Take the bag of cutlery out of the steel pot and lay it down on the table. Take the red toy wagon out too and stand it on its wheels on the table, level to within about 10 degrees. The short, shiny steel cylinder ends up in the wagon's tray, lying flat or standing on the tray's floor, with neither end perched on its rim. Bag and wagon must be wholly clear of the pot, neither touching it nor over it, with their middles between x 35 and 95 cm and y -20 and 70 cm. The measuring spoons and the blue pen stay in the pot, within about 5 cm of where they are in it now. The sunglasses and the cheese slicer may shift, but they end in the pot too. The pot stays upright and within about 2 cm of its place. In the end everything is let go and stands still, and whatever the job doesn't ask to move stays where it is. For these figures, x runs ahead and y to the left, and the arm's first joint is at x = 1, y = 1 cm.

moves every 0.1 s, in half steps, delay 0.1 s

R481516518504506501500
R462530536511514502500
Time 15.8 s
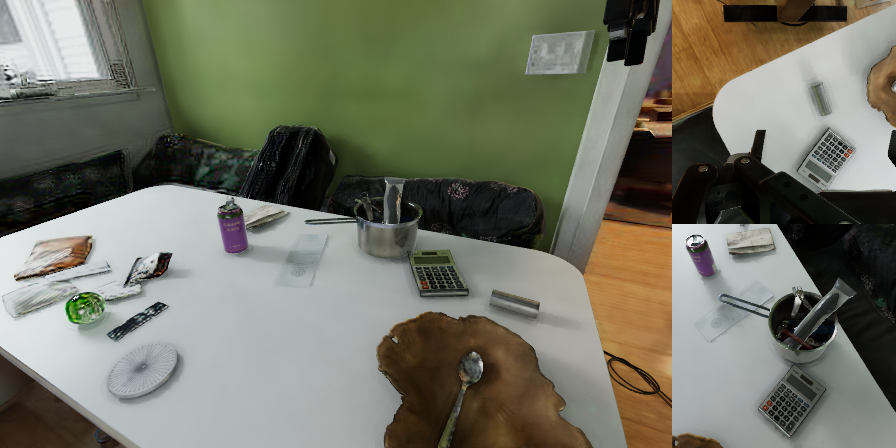C525 R607506386502598483421491439088e656428289

R460530536511514502500
R449540542513516502500
R439544546515520503500
R431550554517522503500
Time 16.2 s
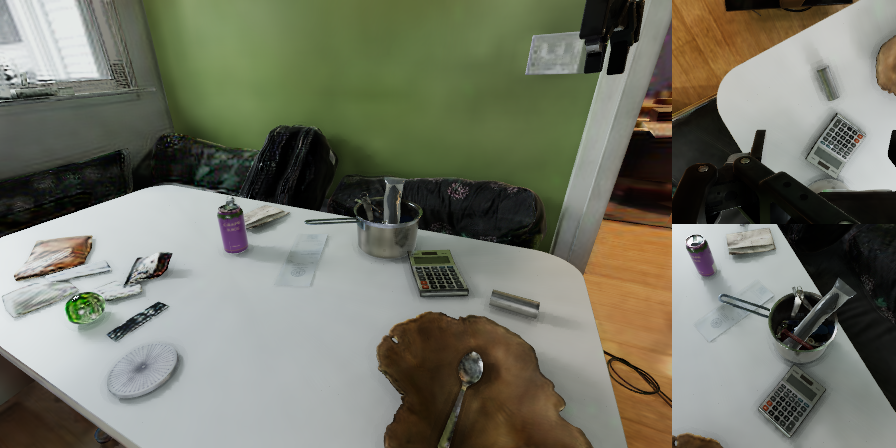C525 R601511392501599489417495445088e653428292

R443540541513518504500
R441540544513518504494
R438542548513520506494
R431546556515524505495
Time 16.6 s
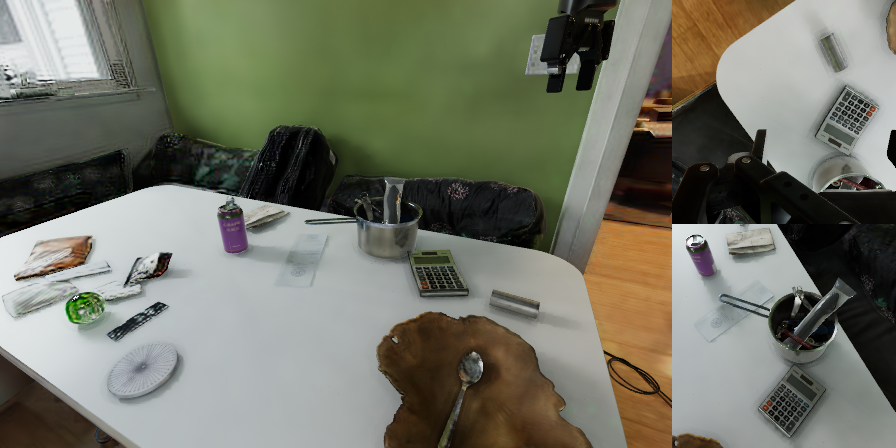C525 R595516398500600495413498451084e649428296

R443538543513520506500
R439540546513520504500
R438542550515520503500
R431544558517522505500
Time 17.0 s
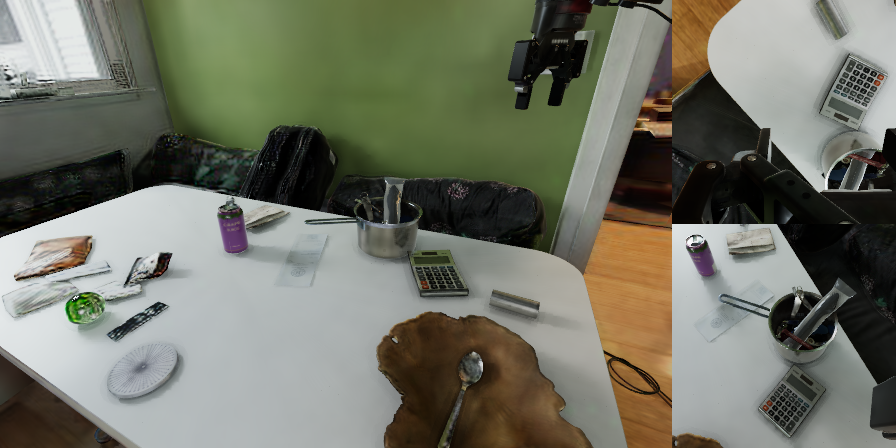C525 R587523404498600502408499460082e645428301

R444536549515518503500
R445536553514518501495
R444536559516520501495
R436540569518522501500
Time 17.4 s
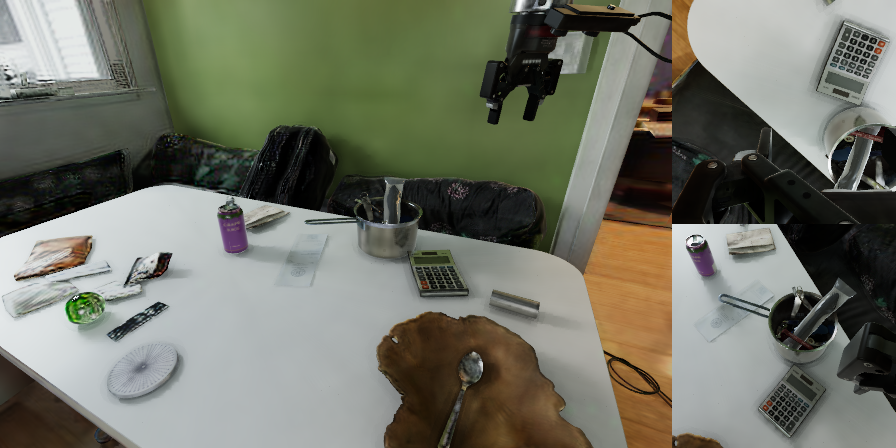C525 R579529410496600508405499469079e640429306

R446532559516516499500
R442536560516518499500
R439538564516518499500
R434542569518522501500
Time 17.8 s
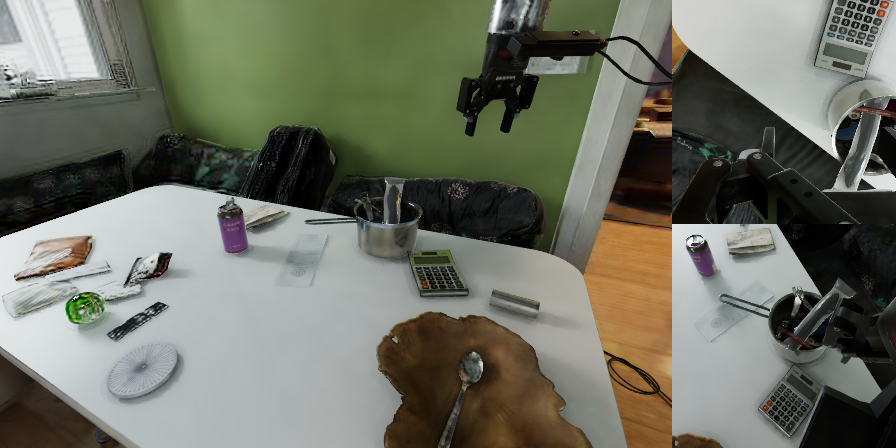C525 R572535417497599516402501478077e635431312

R444534559516516499500
R440536562516518501496
R437538565516520501500
R432540570518522501500
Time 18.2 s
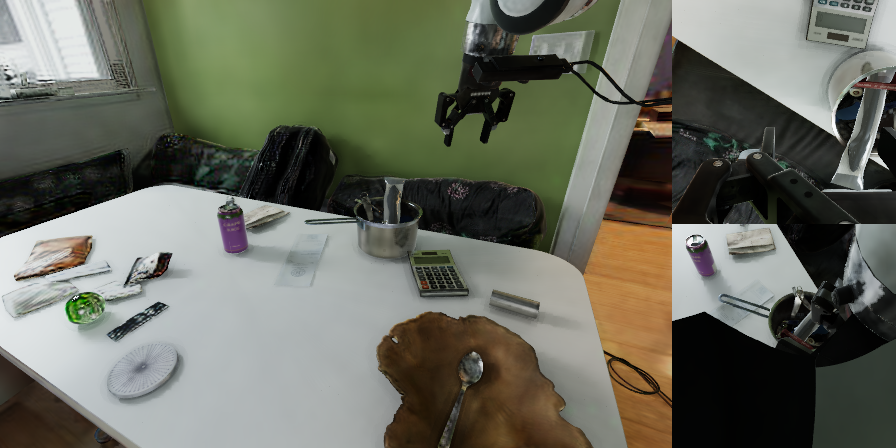C525 R563542425499597524401501489072e628435319

R442534560516516501500
R440538562516516501500
R440538568518518501500
R435542575520522500500
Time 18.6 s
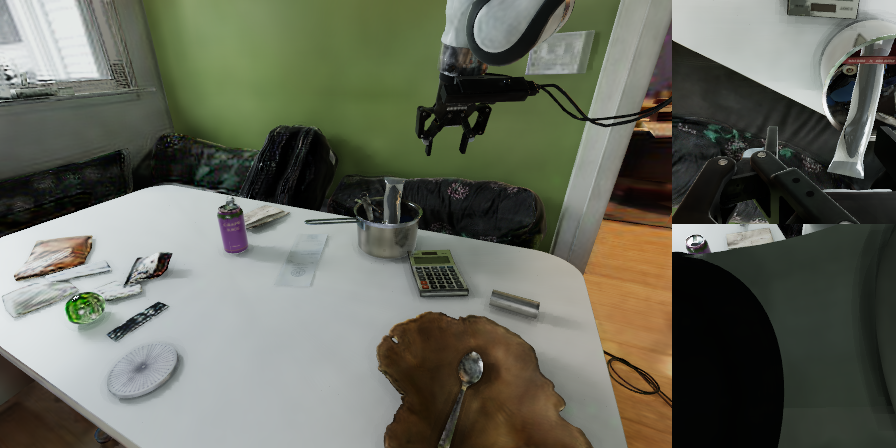C525 R556547430500596530400501497073e622438325

R445534565516518501500
R441538566516518501495
R442536568518518501495
R442534570520518500500
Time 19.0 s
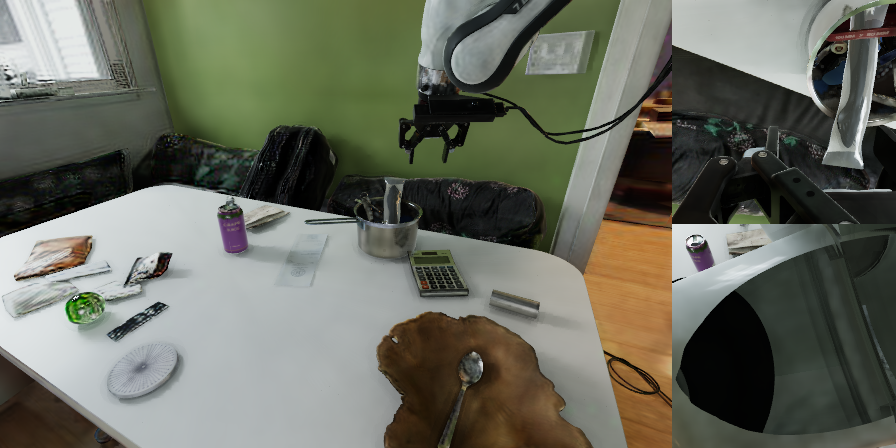C525 R549553437503593535400500507070e614444330

R452528558516514501500
R455524553514512501500
R461520550514510499500
R465514549514510499500
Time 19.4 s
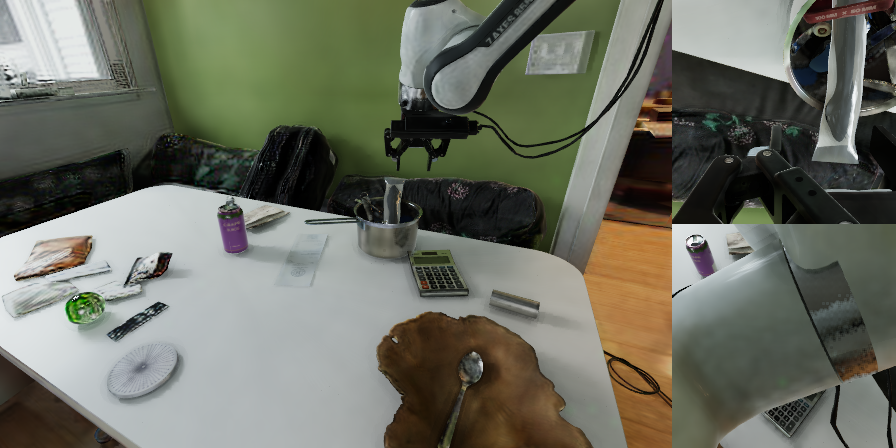C525 R542559443505591541401499516067e607451334

R468512545512508500500
R472510538512506500500
R478508535510506498500
R479506530510504498500
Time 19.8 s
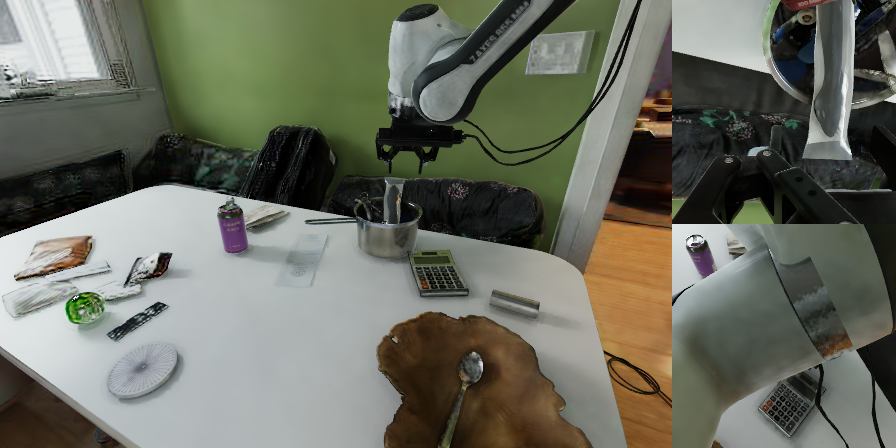C525 R539561447507590544402498520067e604455336

R479504530510504498500
R481504528510504498500
R482504526508504499500
R488502523508504499500
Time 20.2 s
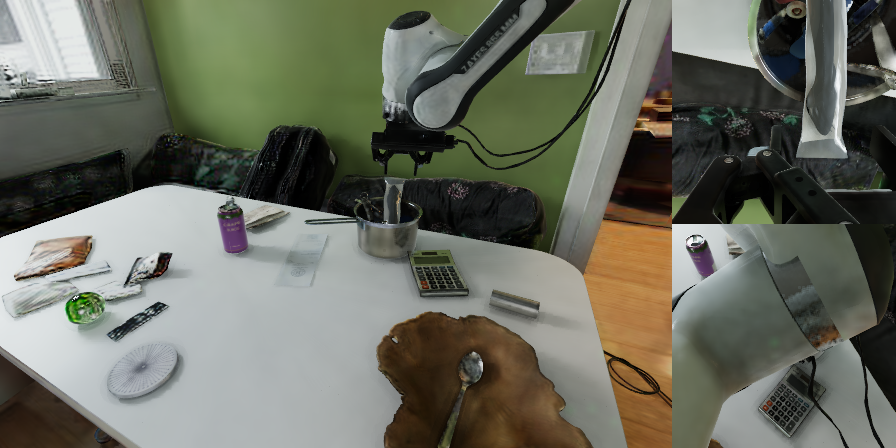C525 R537563449507589545402497521067e601458337

R491500518506502497500
R495496515506502497500
R496494513
R498494513
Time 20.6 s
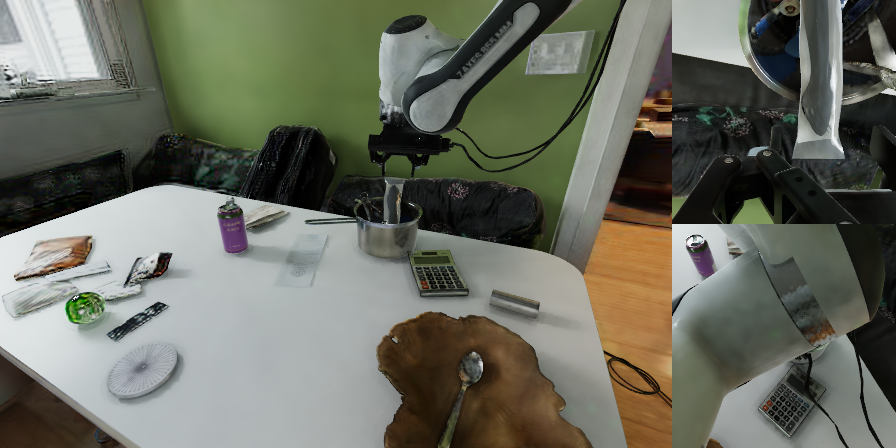C525 R536563450507589546403496522067e600459338

R498494513
R498496511
R499498506
hold
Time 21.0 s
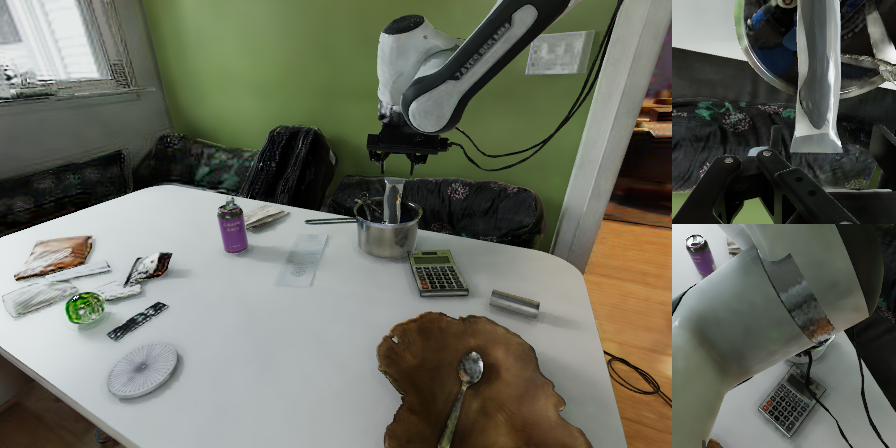C525 R536563451508588548403497522067e600459338

hold
hold
hold
hold
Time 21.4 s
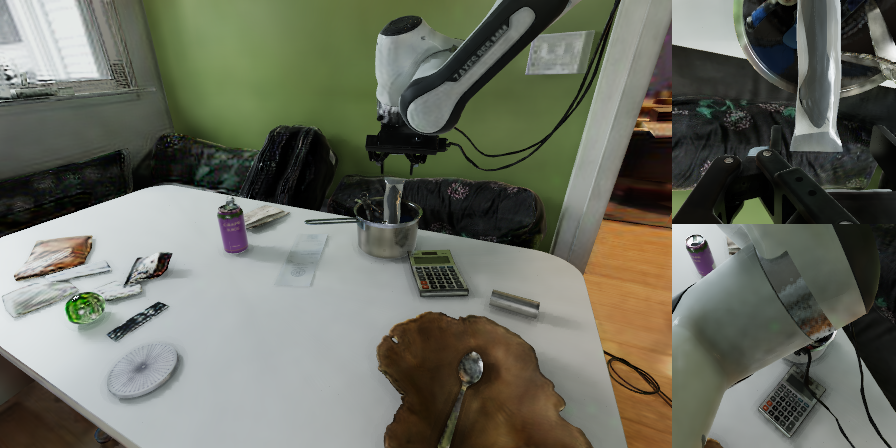C525 R536563452509587548403497523067e599460338

hold
R501520514
R502542530
R503562546
R500572555
R496568556
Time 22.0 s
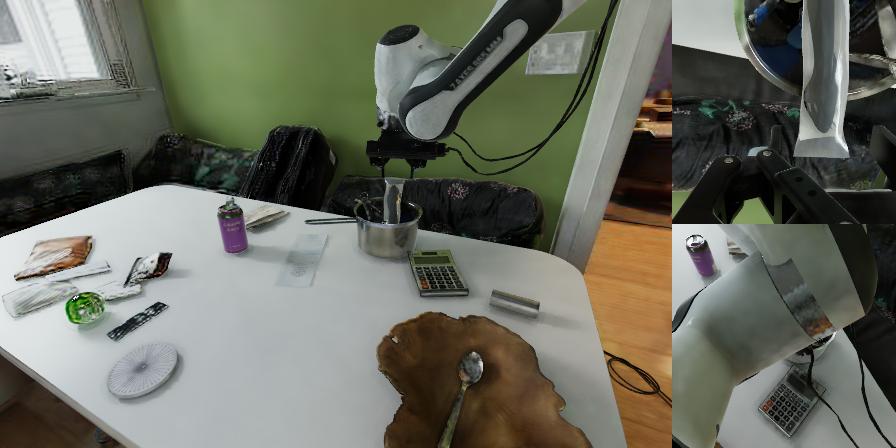C525 R537568455511587548403500524067e598464340

R493560550
R490548543500498508500
R486540535500498508500
R487532527498498509500
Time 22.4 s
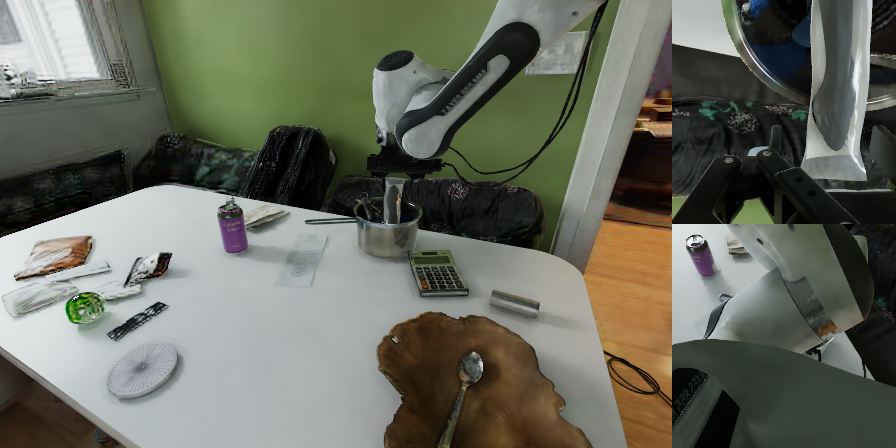C525 R538576460513587548403501524067e596471344

R486524521498498509500
R487522519498496509500
R489522516498496509500
R491522516498496509500
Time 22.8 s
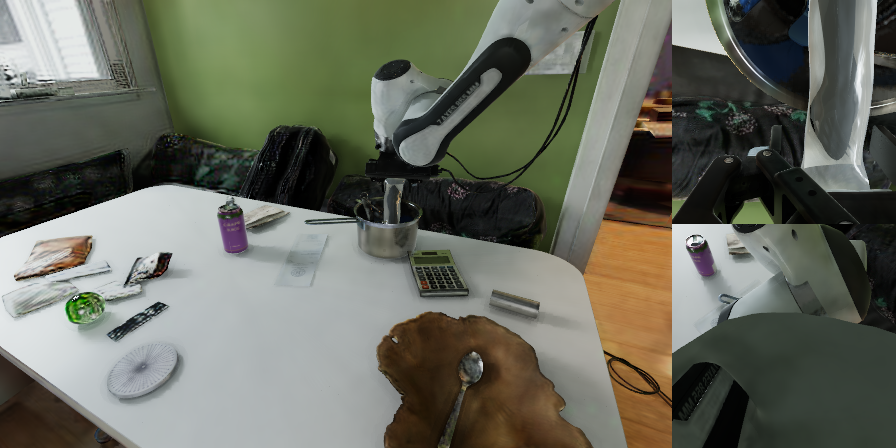C525 R538579462513586548403501525067e595474346

R491524518496496511500
R491520516496496511500
R490516514496496511500
R488512510496496509500
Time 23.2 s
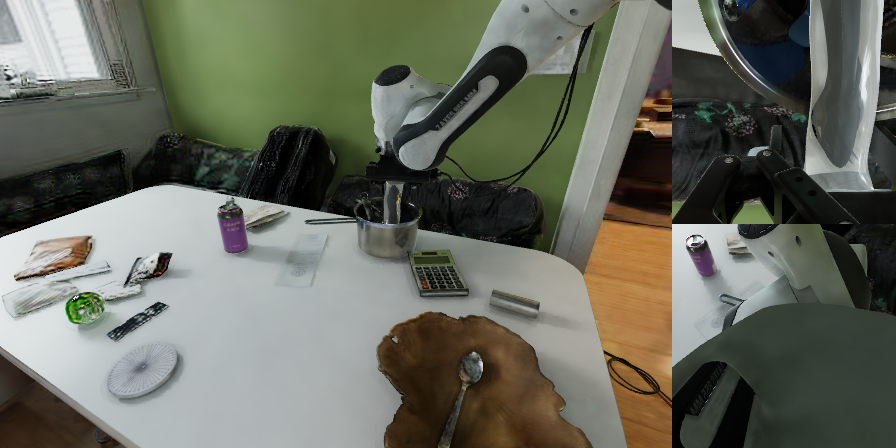C525 R539581464513586549403501525067e595476347

R487508507496496509500
R487506505496496509500
R488506502496496509500
R491506504497496507500
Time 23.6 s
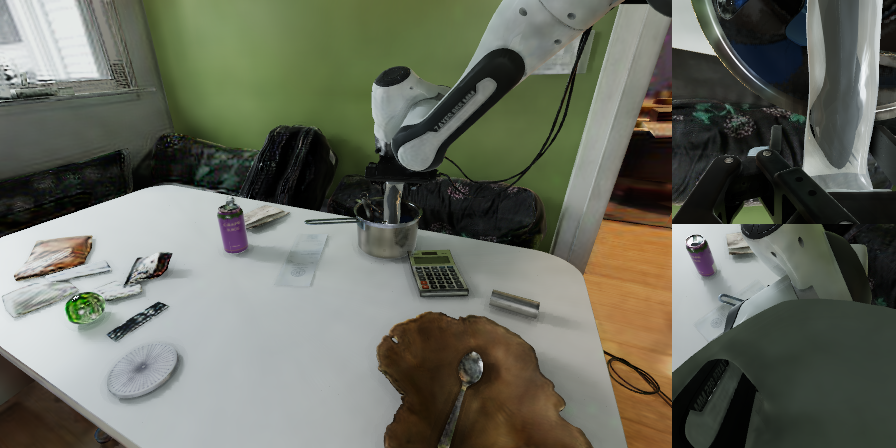C525 R538582464512587548403499525067e595477348

R494506503499496504500
R496504501
R496502499
hold
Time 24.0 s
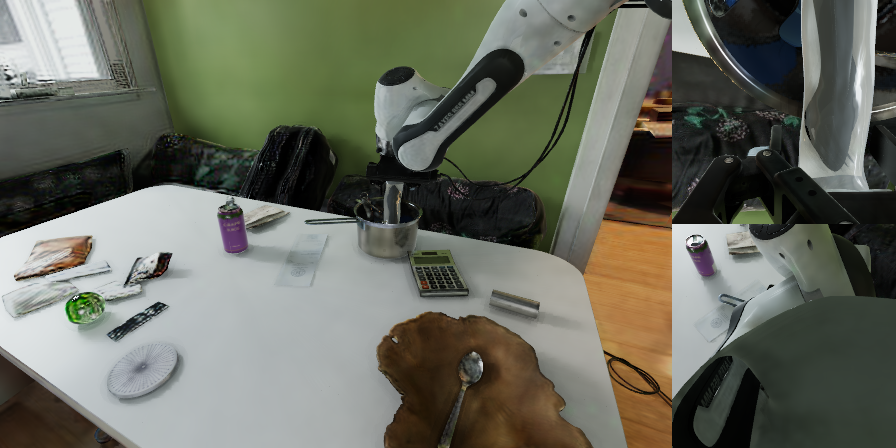C525 R537582465509587548403497523067e595478348

hold
hold
hold
hold
R502500500500500500460
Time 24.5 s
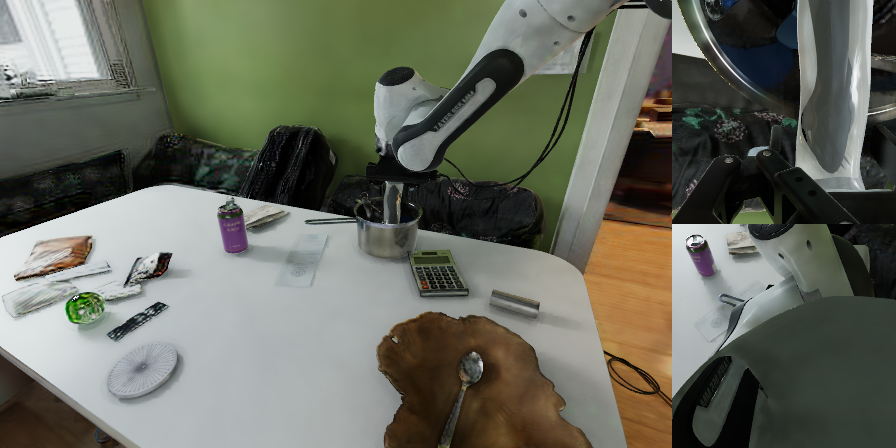C525 R537582465509588548403497523067e595478348

R502500500500500500460
R502500500500500500460
R502500500500500500460
R502500500500500500460
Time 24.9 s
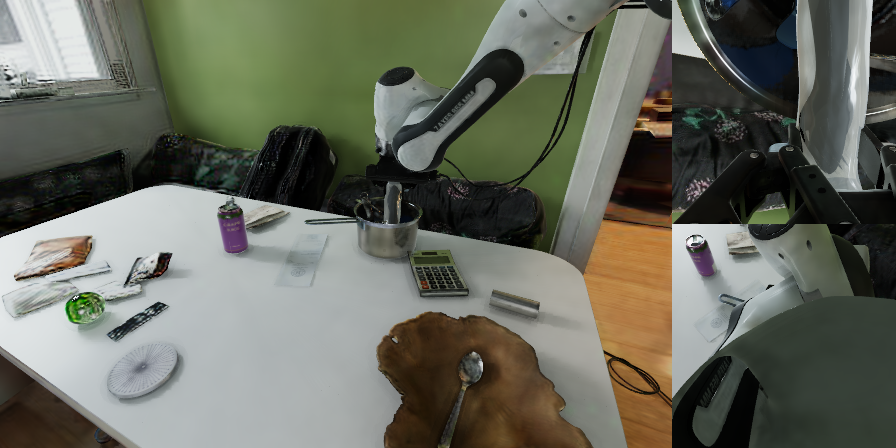C525 R537582465509588548403497523035e595478348

R502500500500500500465
R502500500500500500465
R502500500500500500465
hold
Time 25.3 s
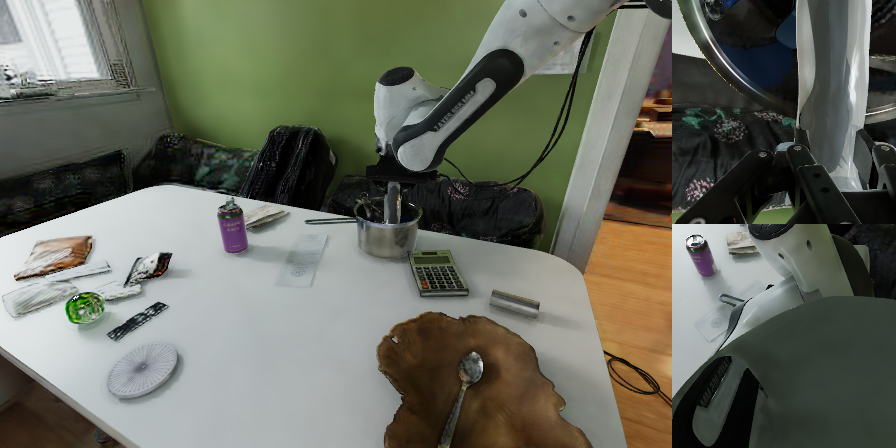C525 R537582465509588548403497523035e596478349

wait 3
R505490513
R507482525
R510472541
R512466553
R512460563
R511458567
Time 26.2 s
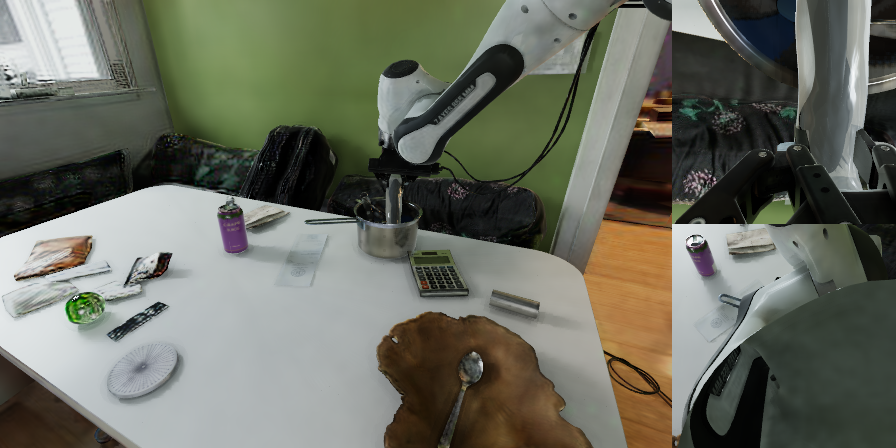C525 R539577471508587549403496522035e597478350

R509442547492502500490
R507426527486500501490
R508410490480500500490
R509394462476500501490
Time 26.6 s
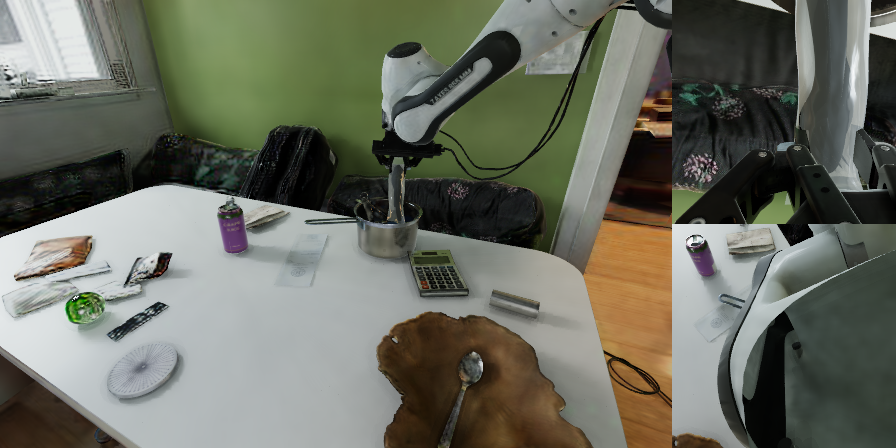C525 R541569478507589546403496522035e600478353

R512394443476500501490
R512398435476498501490
R512430445482498499490
R514464455486500499490
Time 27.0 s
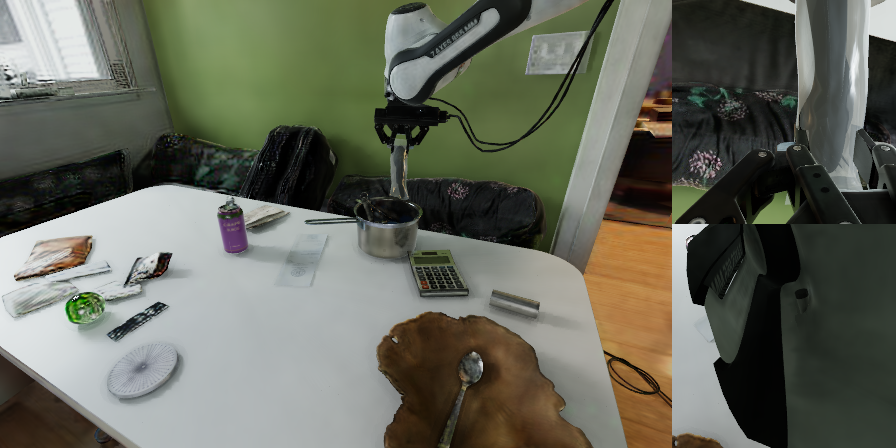C525 R541555474505592539402496522036e603473352

R514490465489502498490
R513504471491502498490
R512506475493502497490
R510500478493502497490
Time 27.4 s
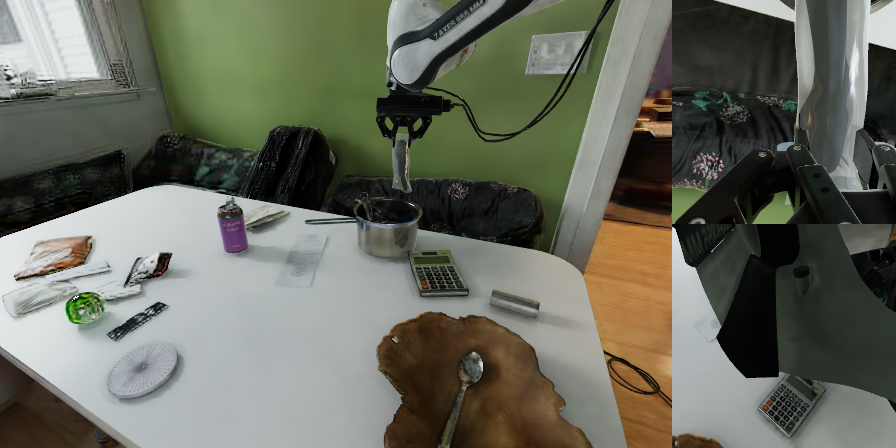C525 R542553472505593536402497521035e604469351

R510496480
R508490486
R506492491
R504494497
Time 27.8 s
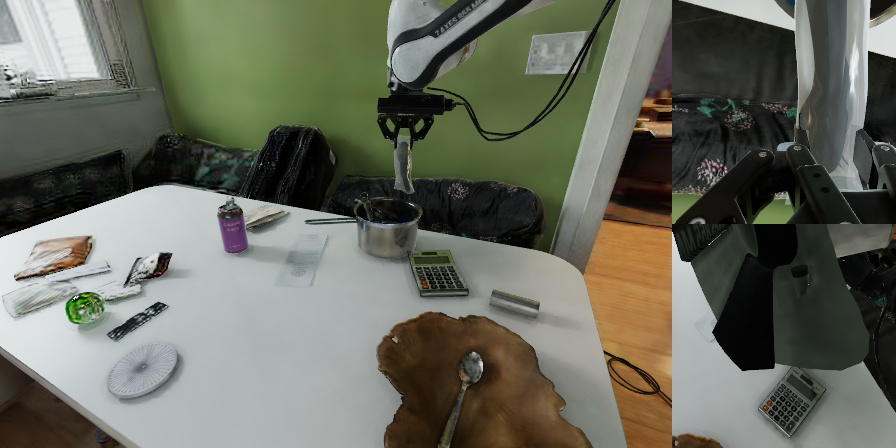C525 R542553469506594534402498522035e605468350

hold
R500504502
R501504504
R499504504
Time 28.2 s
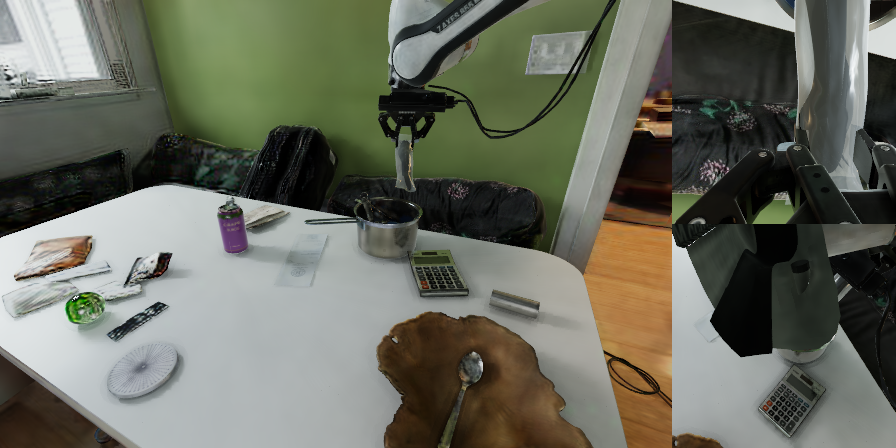C525 R543552468506594533402499522035e605467350

R499502504
R497500507
R497500507
R497500507
R497500507
R497500507
R497500507
R497500507
R497500507
R497500507
R497502505
R499502504
R498504502
R498502502
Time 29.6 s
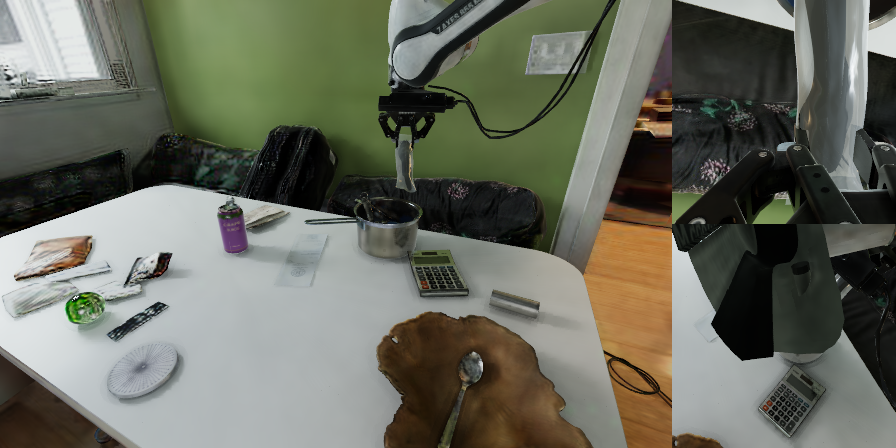C525 R543552469506594534403499522035e605468350

hold
hold
hold
hold
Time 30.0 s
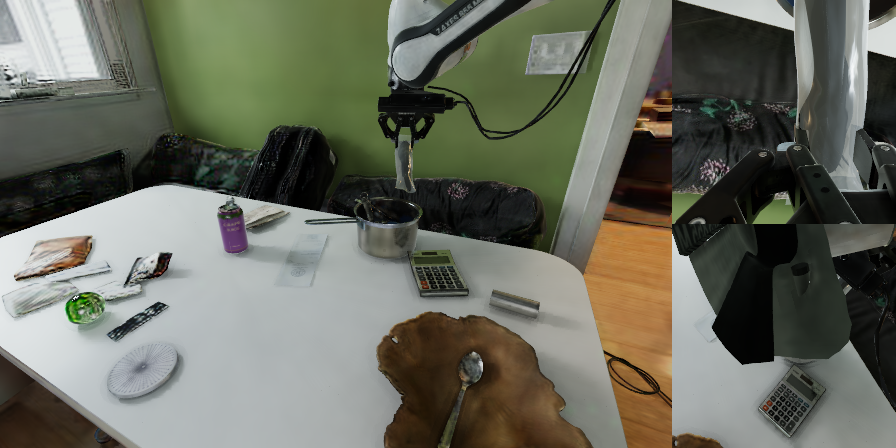C525 R543552469506594534402499522035e605468350

hold
R483508477498490498490
R468518451494480499490
R468518447493480497490
R465524431491474496490
R465524421489470496490
R463524409487466494490
